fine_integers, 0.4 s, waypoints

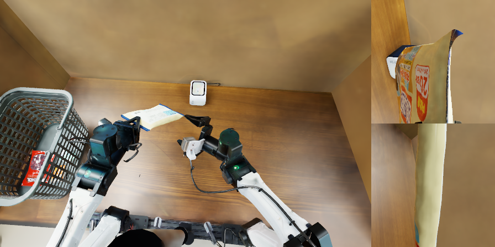R 319 26 282, 50 85 -15, 57 -20 80, 106. L 324 195 312, 90 -15 -40, 39 -7 92, 19. Camera 16 -3 900, 47 4 -88, 8 -100 0
31940,2577,28183,-12879,-19477,-20042,10640,32439,19489,31176,16018,13555,8895,1858

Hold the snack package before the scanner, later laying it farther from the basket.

33555,5368,27694,-12851,-19488,-20038,10638,32427,19518,31198,15987,13551,8914,0
